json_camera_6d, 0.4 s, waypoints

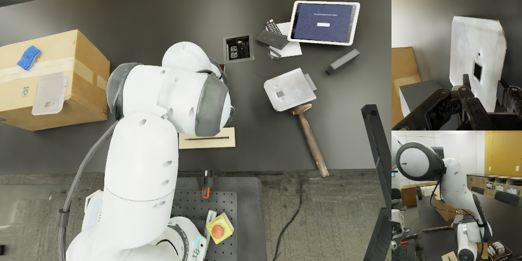R -74 -160 1033, -57 -31 77, 58 51 63, 35. Camera 954, -20 -28 -94
{"arm": {"position": [-0.074, -0.160, 1.033], "rotation": [0.584, -0.804, 0.108, 0.582, 0.509, 0.635], "gripper": 0.035}}

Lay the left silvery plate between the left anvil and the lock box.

{"arm": {"position": [-0.055, -0.152, 1.031], "rotation": [0.608, -0.786, 0.109, 0.590, 0.540, 0.599], "gripper": 0.034}}
